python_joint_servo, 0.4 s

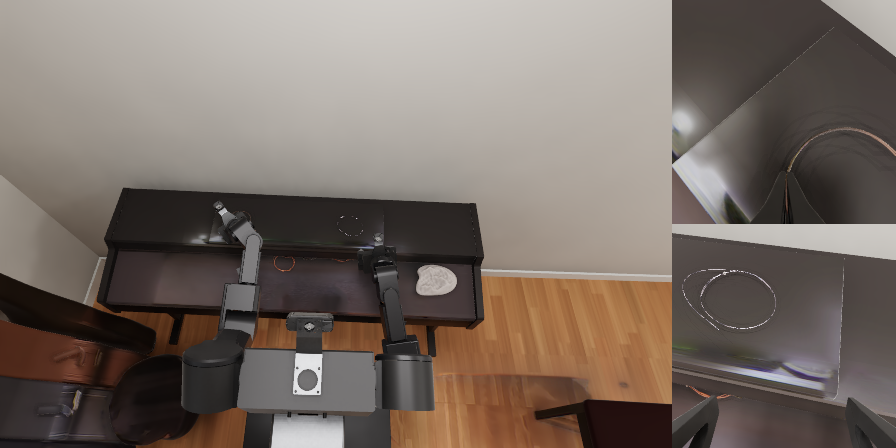R joints -8 10 9 -108 -11 -2 62, 466 -173 159, 78 14 -61, 18 -98 0, 79. L joints 31 -4 -4 74 -7 47 -67, 554 333 133, 48 46 -74, 72 -70 3, 1. Camera -119 -46 1363, 49 0 -87, 3 -100 2
right.servo_j([-0.143, 0.166, 0.157, -1.888, -0.185, -0.038, 1.085])
right.gripper.move(0.079)
left.servo_j([0.535, -0.071, -0.070, 1.297, -0.130, 0.815, -1.177])
left.gripper.move(0.001)

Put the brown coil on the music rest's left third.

right.gripper.move(0.080)
left.servo_j([0.536, -0.062, -0.060, 1.261, -0.112, 0.817, -1.158])
left.gripper.move(0.024)
